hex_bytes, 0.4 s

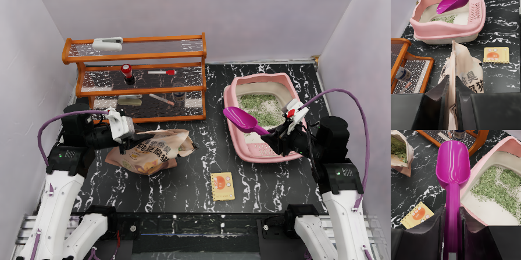R 206 677 387, -66 32 68, 71 -1 70, 20. L -137 646 371, 93 19 30, 25 25 -94, 6. Camera 934, -1 86 51, 100 1 0

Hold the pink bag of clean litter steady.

800800800800800800FFF81180080680881280BFFF
